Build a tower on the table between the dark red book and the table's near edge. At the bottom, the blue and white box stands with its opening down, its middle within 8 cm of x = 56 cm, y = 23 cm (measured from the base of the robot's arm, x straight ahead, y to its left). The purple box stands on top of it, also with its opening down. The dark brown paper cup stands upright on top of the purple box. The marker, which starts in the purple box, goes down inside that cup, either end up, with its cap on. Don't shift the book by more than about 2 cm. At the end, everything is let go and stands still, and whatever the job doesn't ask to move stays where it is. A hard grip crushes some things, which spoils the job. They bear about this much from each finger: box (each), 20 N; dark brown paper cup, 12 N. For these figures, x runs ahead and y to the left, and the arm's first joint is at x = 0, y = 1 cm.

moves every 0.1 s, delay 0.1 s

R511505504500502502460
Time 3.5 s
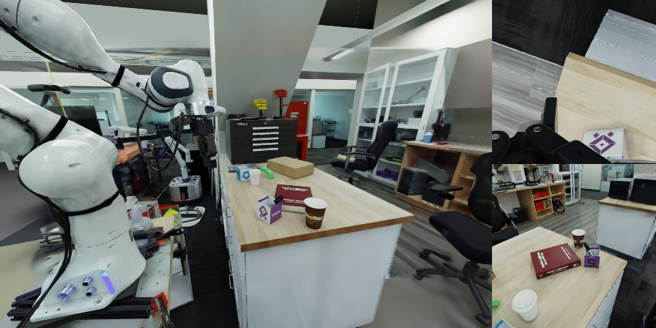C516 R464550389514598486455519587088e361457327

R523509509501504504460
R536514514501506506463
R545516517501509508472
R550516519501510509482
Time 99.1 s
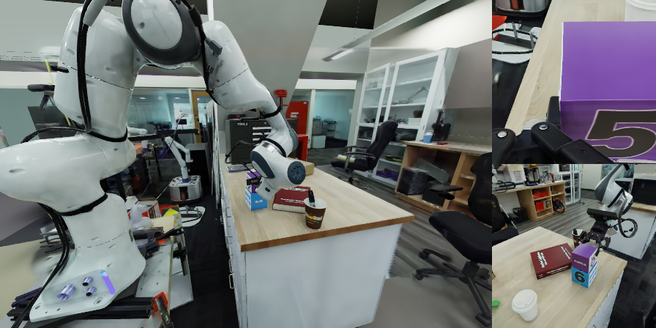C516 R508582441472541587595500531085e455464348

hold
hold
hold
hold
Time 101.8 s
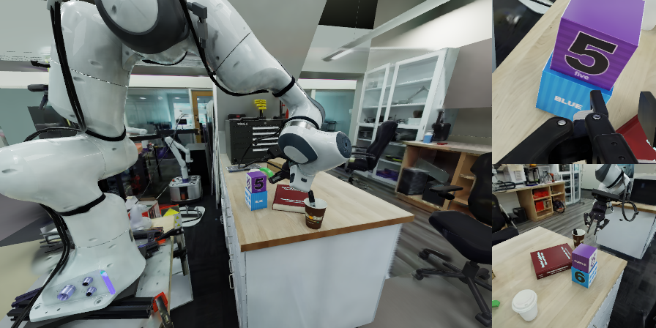C516 R524570417462555574579477557029e455463342

R534501486501480481500
R534500487501480481500
R533499487500479481500
R533499487500479481500
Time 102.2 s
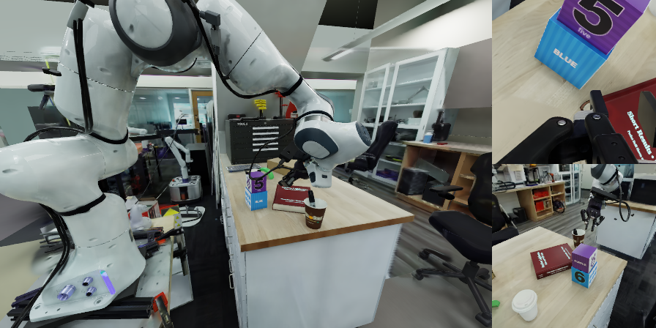C516 R533571411459563566560465572029e459468342

R534499487500479481500
R534499487501479481500
R534499487501479482500
R534499487501479482500
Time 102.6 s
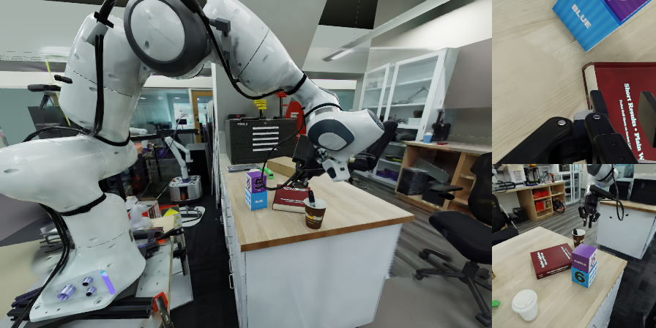C516 R542571406460573556537457582029e463472342

R534501487500479481500
R534504487500479481500
R534508488500479481500
R536513488501479481500
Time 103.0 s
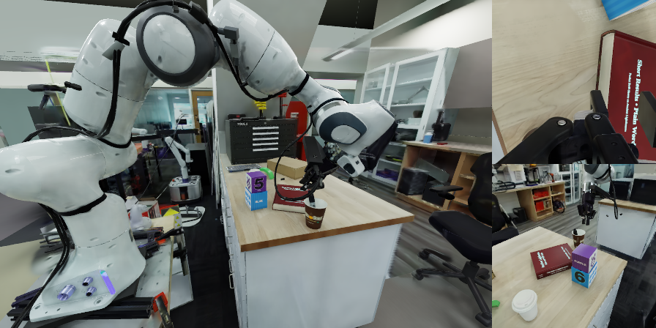C516 R551572400463581546511454588029e466475342

R537517488501479480500
R537519489501481480500e511516506
R530515494501485484500
R527512496501487486500
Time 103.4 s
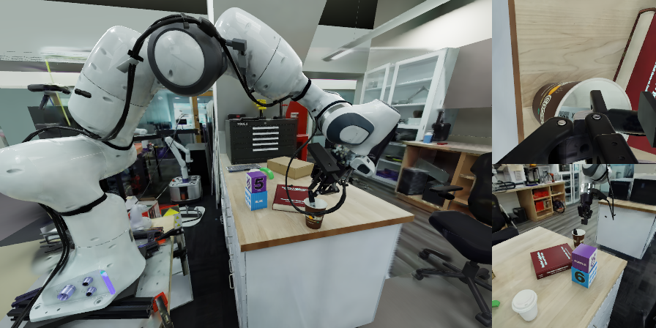C516 R559577395469587539485455588029e469479343

R524509498501488487500
R523507497501490488500
R521506497501491489500
R517505499501493491500
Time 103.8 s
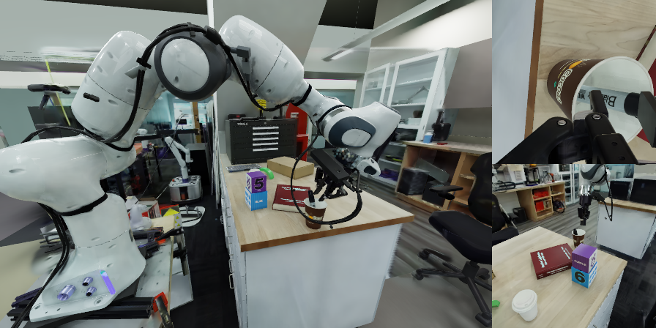C516 R564580393474590535471458586029e470481344

R516504500501494492500
R515504501501494493500
R515504501501494492500
R516504500501494492500
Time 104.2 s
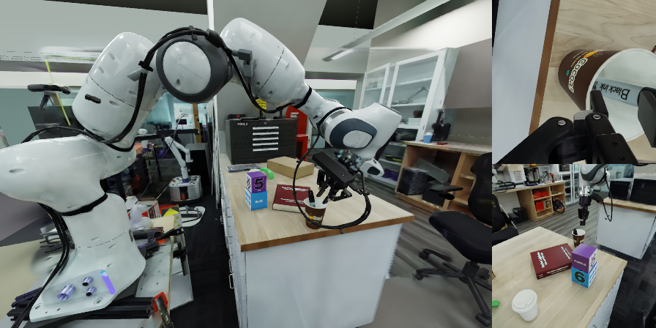C516 R567582391476591534464460584029e471482344

R515503501501495493500
R512502502501496494500
R510500503502498495500
R509499504502498496500
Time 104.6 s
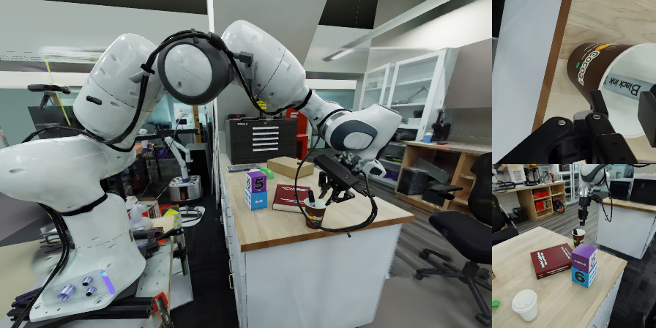C516 R569583390479592532459462583029e471483344

R508499504502499497500
R507499504501499497500
R506499504
R504499504
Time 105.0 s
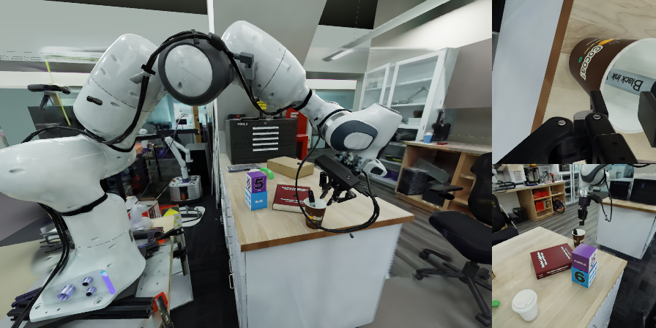C516 R570583390480592533458462582029e471483344

R502499503
hold
hold
hold
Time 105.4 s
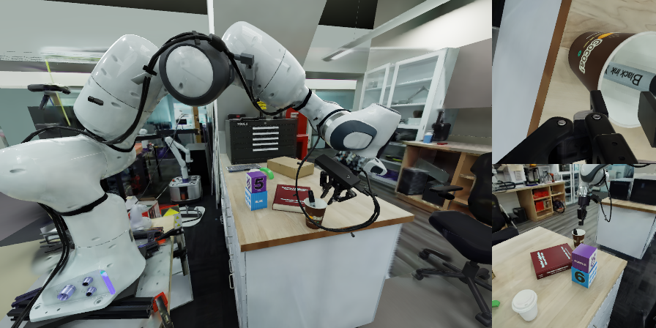C516 R571583391481593533457462582029e472483344

hold
R499511502
R498519504
R498522504
R497524504
R496521504
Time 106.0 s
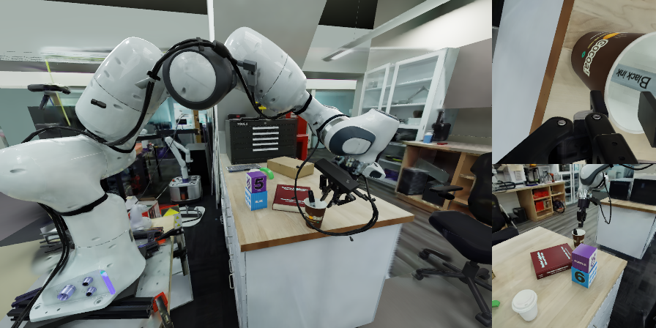C516 R571588392481593533457462582029e473485345

R496517503
R496511501
R496508501
R496508500
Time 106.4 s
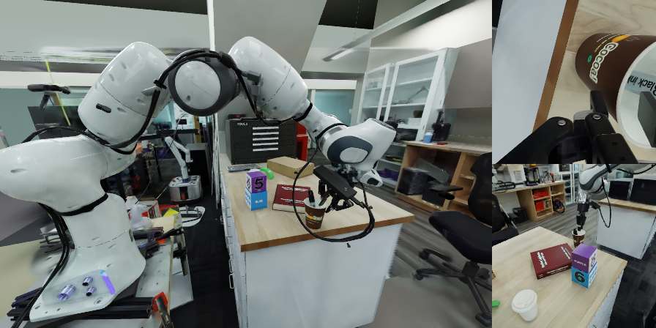C516 R571593393481592533457462582029e474487345

R496508500
R495510500
R495511501
R495508500
